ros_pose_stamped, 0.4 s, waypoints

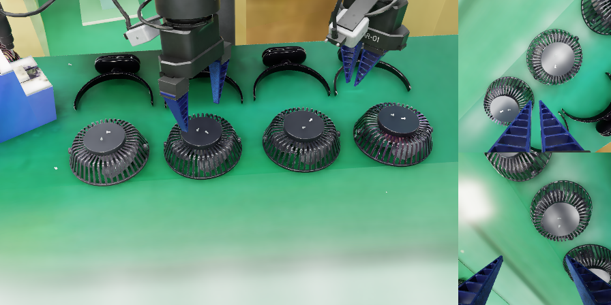R 450 -20 140, 19 -4 -98, -82 54 -18, 94. L 395 238 141, 17 -13 -98, -69 -73 -2, 13. Camera 972 -6 624, -67 4 -75, 7 100 -1
right_pose: {position: {x: 0.4496, y: -0.0201, z: 0.1403}, orientation: {x: -0.478, y: 0.873, z: -0.065, w: 0.074}}
right_gripper: {position: 0.0938}
left_pose: {position: {x: 0.3945, y: 0.2380, z: 0.1411}, orientation: {x: 0.924, y: -0.368, z: 0.104, w: 0.029}}
left_gripper: {position: 0.0132}

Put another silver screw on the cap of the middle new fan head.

finished: true
